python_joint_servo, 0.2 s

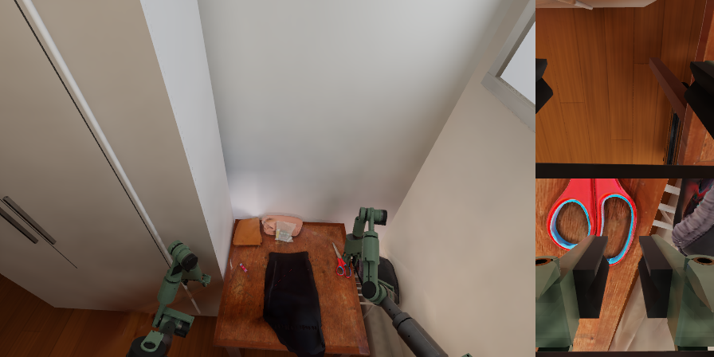R joints 162 -99 -39 -45 -45 111 -26, 576 -286 67, -17 -4 -98, 27 -96 -1, 19. L joints 49 81 -88 -109 -32 142 -36, 414 442 109, 2 -2 -100, -3 -100 2, 75. Camera -73 78 1299, 70 5 -71, 6 -100 -1
right.servo_j([2.822, -1.737, -0.676, -0.785, -0.788, 1.941, -0.461])
right.gripper.move(0.019)
left.servo_j([0.856, 1.419, -1.532, -1.900, -0.563, 2.476, -0.627])
left.gripper.move(0.075)

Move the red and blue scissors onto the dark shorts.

right.servo_j([2.820, -1.728, -0.674, -0.757, -0.786, 1.919, -0.449])
